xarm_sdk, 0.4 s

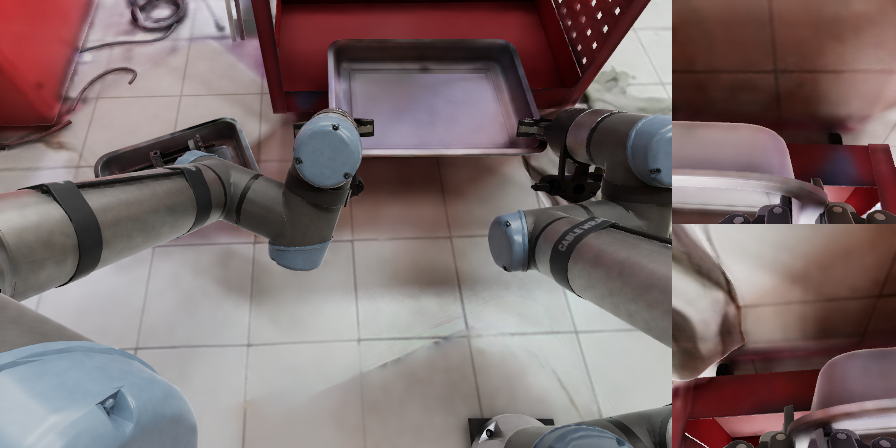R 550 -364 178, 71 5 -70, -2 100 5, 17. L 544 -3 179, 71 -2 -70, -2 100 -5, 17. Camera 57 -6 767, 44 0 -90, 1 -100 1
right.set_servo_cartesian([549.9, -363.7, 177.9, 175.6, 45.2, 177.8])
right.set_gripper_position(168)
left.set_servo_cartesian([543.9, -3.4, 179.2, -175.6, 45.1, -175.5])
left.set_gripper_position(165)

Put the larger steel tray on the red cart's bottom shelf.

right.set_servo_cartesian([676.4, -360.6, 173.8, 175.3, 45.3, 177.4])
right.set_gripper_position(2)
left.set_servo_cartesian([671.0, 0.7, 174.0, -175.6, 44.9, -175.7])
left.set_gripper_position(0)
